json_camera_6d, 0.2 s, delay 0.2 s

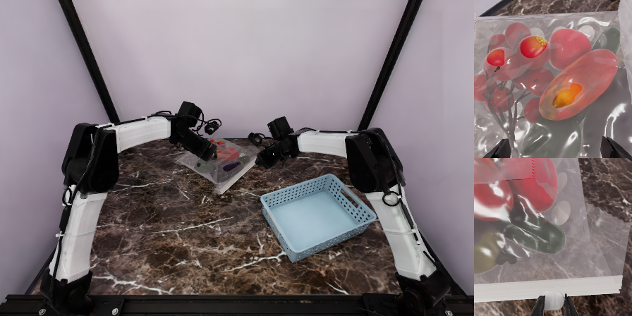R 88 15 920, -48 30 83, 67 -48 56, 16. L -115 -20 881, 37 34 87, 77 40 -49, 72. Camera 658, -1 -77 -64
{"right": {"position": [0.088, 0.015, 0.920], "rotation": [-0.564, -0.825, -0.026, 0.674, -0.478, 0.564], "gripper": 0.016}, "left": {"position": [-0.115, -0.020, 0.881], "rotation": [0.515, -0.849, 0.118, 0.775, 0.402, -0.488], "gripper": 0.072}}

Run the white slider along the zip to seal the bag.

{"right": {"position": [0.099, 0.022, 0.918], "rotation": [-0.587, -0.810, 0.016, 0.674, -0.477, 0.564], "gripper": 0.011}, "left": {"position": [-0.123, 0.009, 0.884], "rotation": [0.544, -0.814, 0.204, 0.776, 0.394, -0.493], "gripper": 0.072}}
